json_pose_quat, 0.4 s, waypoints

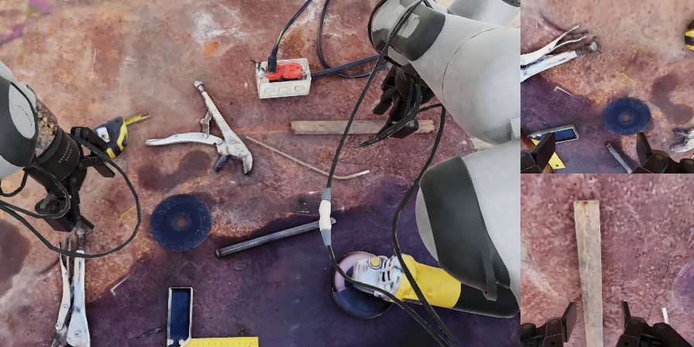R 649 -242 36, 0 31 -95, -100 5 2, 52. L 466 253 152, -11 -29 -95, 95 -31 -1, 88. Camera 72 33 968, 46 -3 -89, -8 -100 0
{"right": {"position": [0.649, -0.242, 0.036], "rotation": [0.108, -0.678, 0.718, 0.116], "gripper": 0.052}, "left": {"position": [0.466, 0.253, 0.152], "rotation": [0.089, 0.799, 0.580, -0.131], "gripper": 0.088}}

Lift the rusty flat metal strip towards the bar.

{"right": {"position": [0.656, -0.241, 0.017], "rotation": [0.111, -0.675, 0.721, 0.107]}, "left": {"position": [0.468, 0.254, 0.152], "rotation": [0.091, 0.798, 0.582, -0.129]}}
